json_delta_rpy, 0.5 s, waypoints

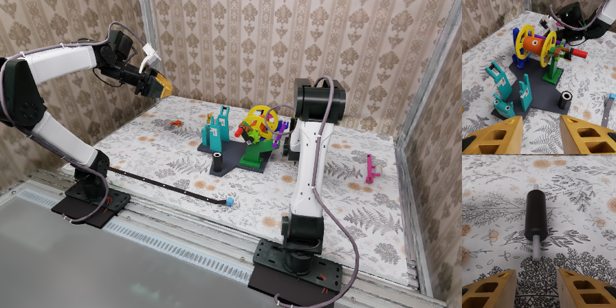R 465 -223 35, 87 3 -50, 3 -100 0, 31. L 260 179 276, 42 -80 -43, -88 -48 3, 30. Camera -405 -304 598, 76 31 -58, 38 -92 0

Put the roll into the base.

{"right": {"position": {"x": 28.4, "y": 4.4, "z": -17.2}, "rotation": {"roll": 0.2, "pitch": 0.0, "yaw": 0.5}}}
